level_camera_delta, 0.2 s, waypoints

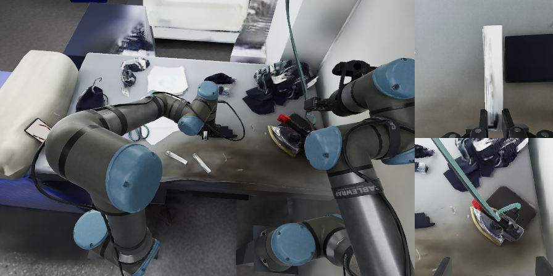R 374 584 435, 5 90 44, 99 -1 -10, 88. L 12 922 531, -1 100 0, 100 1 -2, 17. Camera 982, 2 87 49, 100 -2 0

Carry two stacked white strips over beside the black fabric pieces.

L529516507500499500483
